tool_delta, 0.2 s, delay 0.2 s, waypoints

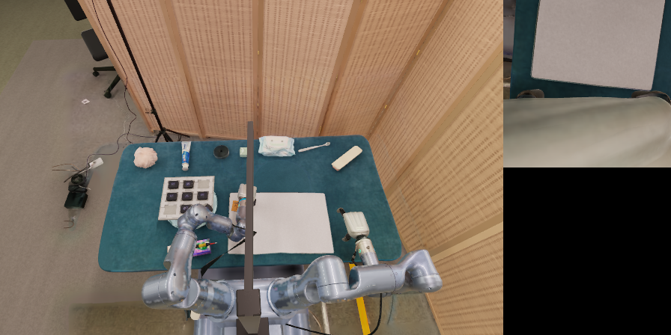R 370 1145 429, -39 90 22, -12 -29 95, 103, tips -24 69 138, -34 157 144, -32 80 87, -47 77 77, -62 78 66. L -18 1235 586, 16 99 -1, 18 -2 98, 40, tips 0 89 122, 17 126 143, 24 77 98, 36 78 78, 52 78 69. Camera 1287, -1 85 53, 100 1 0

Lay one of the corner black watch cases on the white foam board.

R500500500500500500501i500500500 L482493521500499500483t500500500
